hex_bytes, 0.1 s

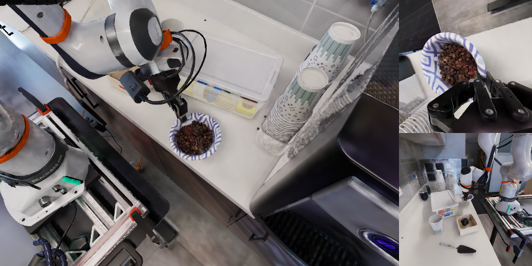R -57 553 335, 27 90 -35, -50 44 75, 14. Camera 636, -1 89 46, 100 1 0

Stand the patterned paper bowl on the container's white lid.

8057FC800800800800FFF
